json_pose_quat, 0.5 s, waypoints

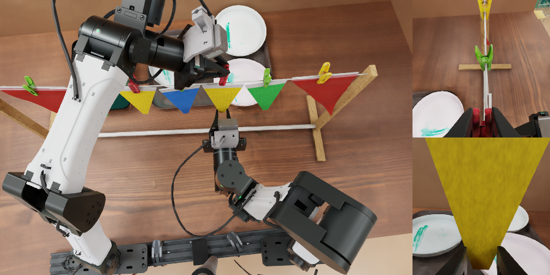R 333 -60 183, 100 -1 1, -1 -100 7, 22. L 356 -52 359, 1 -86 -50, -100 0 -2, 14. Camera 50 -6 853, 32 -2 -95, -5 -100 0
{"right": {"position": [0.333, -0.060, 0.183], "rotation": [0.028, 0.704, 0.020, 0.710], "gripper": 0.022}, "left": {"position": [0.356, -0.052, 0.359], "rotation": [0.348, 0.610, -0.615, 0.357], "gripper": 0.014}}

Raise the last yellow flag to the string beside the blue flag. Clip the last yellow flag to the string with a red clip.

{"right": {"position": [0.332, -0.060, 0.184], "gripper": 0.012}, "left": {"position": [0.350, -0.053, 0.348], "rotation": [0.347, 0.614, -0.612, 0.357], "gripper": 0.000}}
